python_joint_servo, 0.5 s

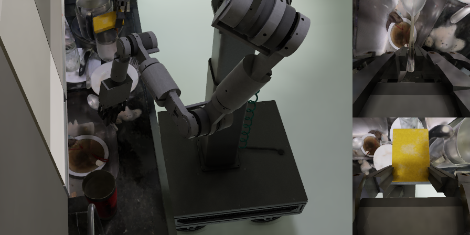R joints 124 -87 -113 -109 16 121 47, 433 -195 367, 25 2 -97, 4 -100 -1, 64. L joints 63 99 -43 -79 -6 89 -7, 489 153 229, 23 -2 -97, -85 -49 -19, 13. Torso joints 235. Base. Camera 373 1048 1429, -7 -59 -81, -99 12 0
right.servo_j([2.171, -1.513, -1.964, -1.900, 0.280, 2.117, 0.821])
right.gripper.move(0.064)
left.servo_j([1.092, 1.725, -0.747, -1.370, -0.103, 1.560, -0.122])
left.gripper.move(0.013)
torso.move(0.235)
base.move(0.000, 0.000, 0.000)

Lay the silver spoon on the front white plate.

right.gripper.move(0.060)
left.servo_j([1.066, 1.748, -0.684, -1.362, -0.131, 1.576, -0.211])
left.gripper.move(0.009)
